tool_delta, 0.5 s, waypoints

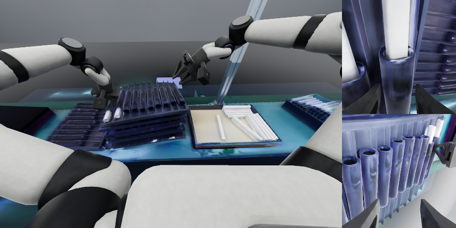R 29 227 416, -71 70 -5, -68 -71 -18, 40. L -300 355 407, -25 97 5, -96 -24 -13, 34. Base. Camera 597, 0 72 69, 100 0 0

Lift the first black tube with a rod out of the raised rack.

R500500500500500500499 L505500521501501500501
